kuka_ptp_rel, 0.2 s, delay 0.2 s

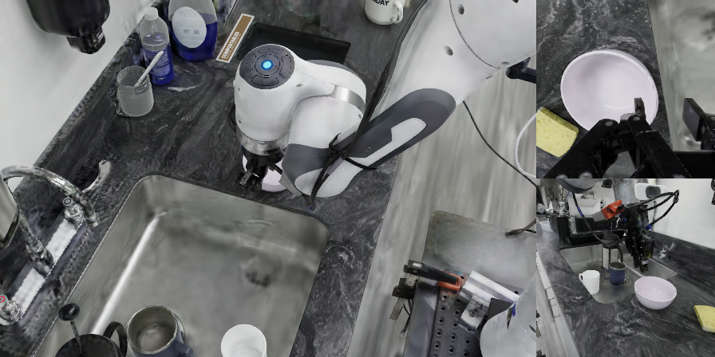R joints -11 3 0 -139 -24 148 22, 505 -121 90, 10 -23 -97, 25 95 -20, 41. Camera 287 509 942, 19 -58 -79, -95 -31 0

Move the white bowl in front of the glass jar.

PTP_REL {A1 -0.03, A2 -0.08, A3 -0.01, A4 -0.07, A5 0.05, A6 0.04, A7 -0.09}
GRIP(41.6)
